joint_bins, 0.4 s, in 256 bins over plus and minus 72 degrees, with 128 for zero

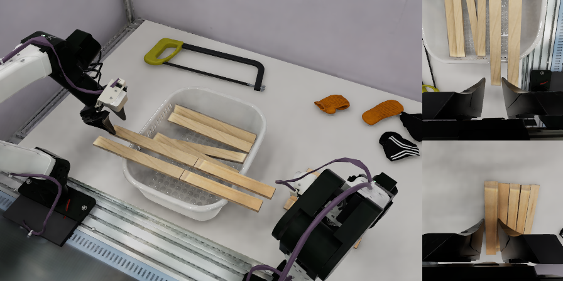R joints -21 79 35 -42 -36 -106, 229 -309 27, 26 55 -79, 96 -13 23, 28. L joints -3 60 54 -71 41 86, 182 213 167, 14 -66 -74, -98 -1 -17, 41. Camera -300 -279 904, 56 28 -78, 44 -90 0

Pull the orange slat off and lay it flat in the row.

128 128 128 128 128 128 41 127 127 128 129 127 127 117
